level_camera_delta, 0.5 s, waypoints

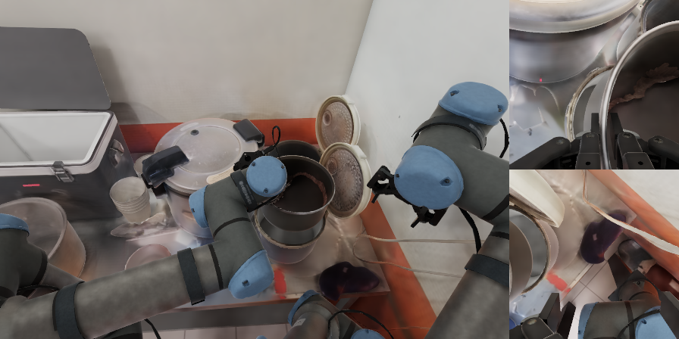R 325 510 341, 5 100 7, 73 1 -69, 88. L 34 635 478, 2 87 50, 86 -27 44, 11. Camera 999, 1 73 68, 100 -1 0

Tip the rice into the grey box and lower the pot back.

R500500500500500500499 L498512504500500500489
